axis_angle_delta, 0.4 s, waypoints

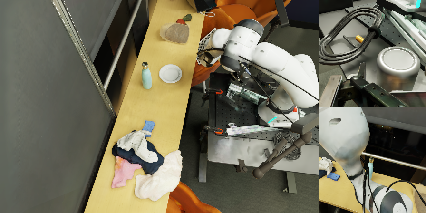R 125 -229 218, -81 46 -36, 49 87 0, 88. Camera 520 635 1394, 9 -44 -89, -99 -17 -1

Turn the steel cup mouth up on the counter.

position: 0.0 0.1 0.0; rotation: 0.44 0.50 -0.75 0.1; gripper: 4.8
